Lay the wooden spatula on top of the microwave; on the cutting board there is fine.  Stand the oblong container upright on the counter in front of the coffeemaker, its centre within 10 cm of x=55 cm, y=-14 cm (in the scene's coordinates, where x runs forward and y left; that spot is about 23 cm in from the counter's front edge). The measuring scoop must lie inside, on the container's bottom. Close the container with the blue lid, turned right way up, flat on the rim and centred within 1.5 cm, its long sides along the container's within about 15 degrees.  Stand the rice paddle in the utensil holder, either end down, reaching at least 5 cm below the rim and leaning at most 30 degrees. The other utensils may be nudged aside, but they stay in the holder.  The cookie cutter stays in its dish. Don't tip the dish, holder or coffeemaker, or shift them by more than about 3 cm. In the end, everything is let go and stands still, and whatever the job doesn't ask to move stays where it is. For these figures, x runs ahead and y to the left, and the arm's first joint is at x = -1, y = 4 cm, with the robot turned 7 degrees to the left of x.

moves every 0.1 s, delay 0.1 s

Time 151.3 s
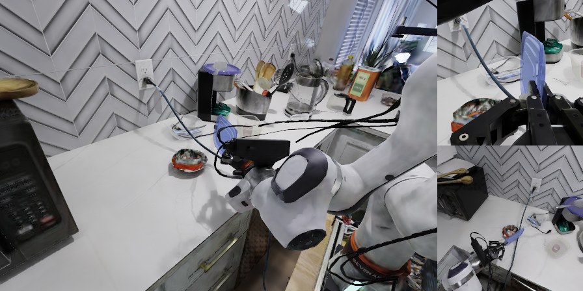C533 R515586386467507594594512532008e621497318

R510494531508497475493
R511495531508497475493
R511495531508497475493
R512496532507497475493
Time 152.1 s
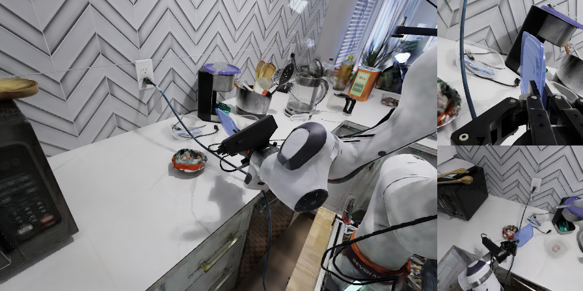C533 R519584403463510592581456538008e626498316

R515498539505497475493
R515498542504497475493
R515498544504497475493
R516499547503497474493e483496500
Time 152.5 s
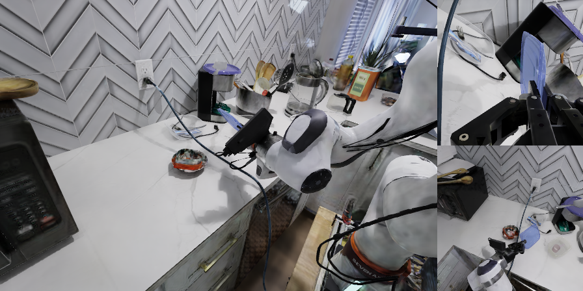C533 R523584413462515591564433538008e627498314

R517500550502498474493e478495504
R519503553501498475493
R519506555500499476493
R514509547499500481493
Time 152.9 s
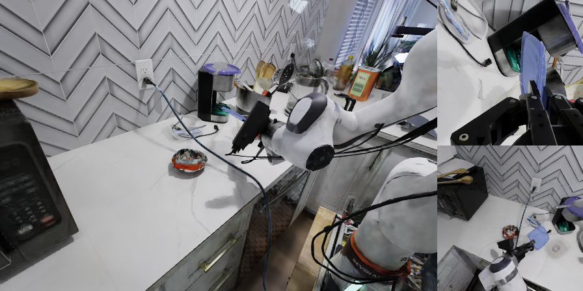C533 R529583425463521590542417537008e624498313

R513511548498500482493
R513512549497500481493
R513512547497500483493
R515512550497500482493
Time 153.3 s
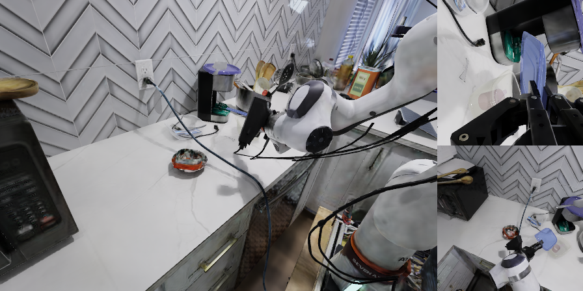C533 R533583434466527590526411537008e620497316

R515513550497500482493
R514513548497500483493
R510513538498501489493
R508513534498501490493
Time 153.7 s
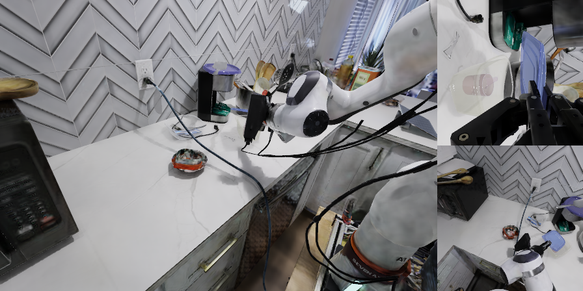C533 R538584446471534589507408537008e615496321

R507513530498500491493
R508511529497500492493
R509510528497501493493
R508510526498501494493
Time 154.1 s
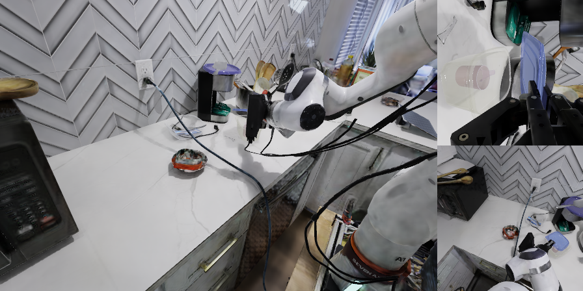C533 R540585451473537589497407538008e612495325

R507510524498502495493
R507511522498502496493
R507511522498502496493
R507511522498502496493
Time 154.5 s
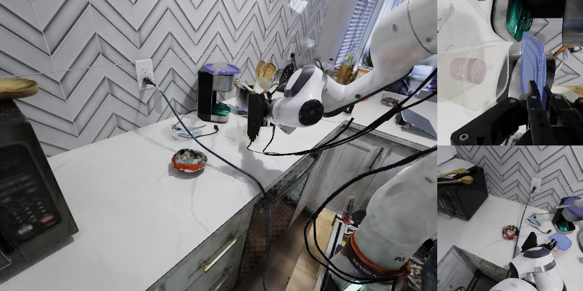C533 R541585454474538589492408538008e610495327

R506510519498502497493
R505510517498502498493
R504509514498503500493
R504509513498503500493
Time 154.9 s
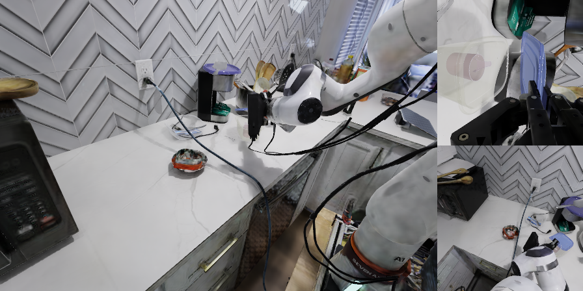C533 R542586457475539589488408537008e609495329

R504509512498503500493
R504509512497503501493
R503509511498503501493
R502507508
